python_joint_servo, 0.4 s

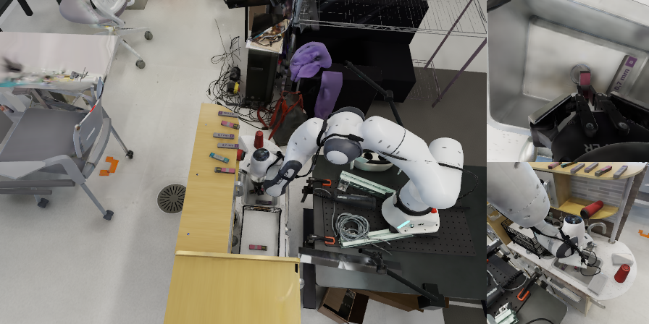R joints -16 71 2 -92 -7 164 -28, 596 -146 -43, 1 0 -100, -33 94 0, 17. Camera 572 594 1469, 6 -51 -86, -99 -12 0
arm.servo_j([-0.287, 1.231, 0.029, -1.605, -0.127, 2.856, -0.486])
arm.gripper.move(0.017)

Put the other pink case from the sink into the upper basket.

arm.servo_j([-0.297, 0.820, 0.044, -2.084, -0.111, 2.903, -0.438])
arm.gripper.move(0.000)
